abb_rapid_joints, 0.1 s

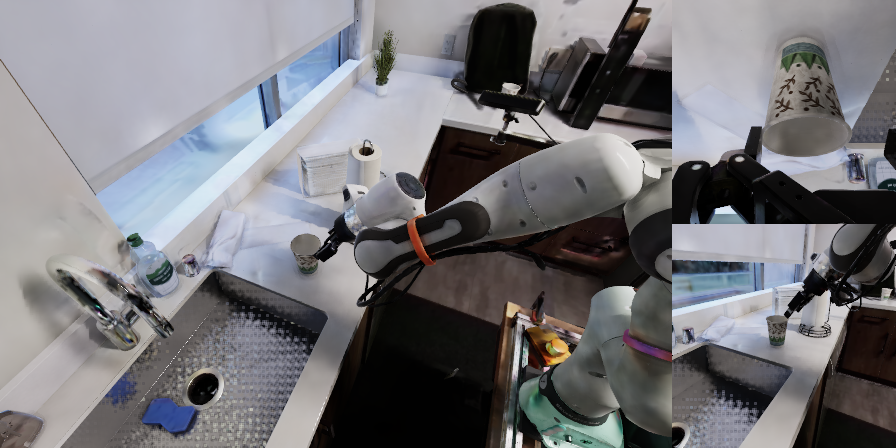R joints 9 8 -11 -131 28 174 -28, 662 -49 143, 58 2 -81, -2 100 0, 87. Camera 375 446 805, 31 -63 -71, -89 -45 0
MoveAbsJ [9.2,7.9,-11.0,-130.6,27.6,173.5,-28.1], vmax, fine, tool0;
g_MoveTo 87.5;

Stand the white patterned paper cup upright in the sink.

MoveAbsJ [5.6,14.5,-6.5,-126.0,34.3,175.8,-34.1], vmax, fine, tool0;
